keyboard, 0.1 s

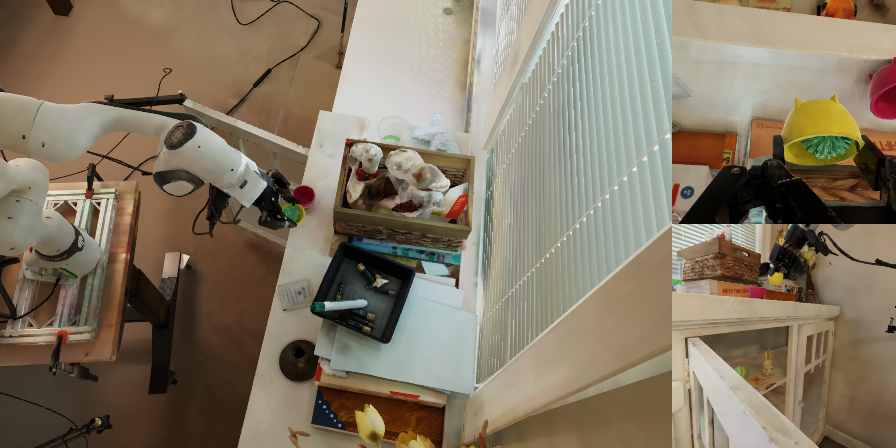R -96 1054 564, 57 82 -5, 8 1 100, 56. Camera 1150, 0 89 45, 100 -1 0

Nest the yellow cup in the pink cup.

> d2 w7 q1 j1 x39
